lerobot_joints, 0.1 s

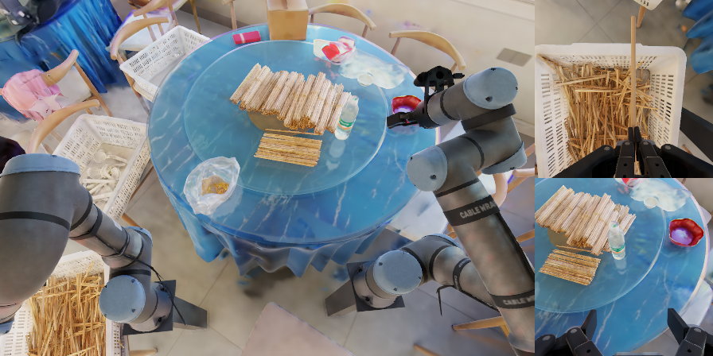R joints -72 -53 -113 -77 83 17, 370 -450 417, 47 2 -88, -2 -100 -3, 88. L joints 5 -89 -138 -43 90 82, 105 758 41, 1 0 -100, 22 -97 0, 5. Camera -139 -17 1063, 50 -3 -87, -9 -100 -2
{"right_j1.pos": -72.4, "right_j2.pos": -52.8, "right_j3.pos": -112.7, "right_j4.pos": -77.2, "right_j5.pos": 82.6, "right_j6.pos": 16.6, "right_grip.pos": 100, "left_j1.pos": 4.9, "left_j2.pos": -88.8, "left_j3.pos": -138.2, "left_j4.pos": -43.1, "left_j5.pos": 89.8, "left_j6.pos": 81.5, "left_grip.pos": 5}

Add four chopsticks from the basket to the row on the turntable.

{"right_j1.pos": -72.4, "right_j2.pos": -52.8, "right_j3.pos": -112.7, "right_j4.pos": -77.2, "right_j5.pos": 82.6, "right_j6.pos": 16.6, "right_grip.pos": 100, "left_j1.pos": 3.5, "left_j2.pos": -88.0, "left_j3.pos": -137.4, "left_j4.pos": -44.5, "left_j5.pos": 89.8, "left_j6.pos": 80.1, "left_grip.pos": 0}
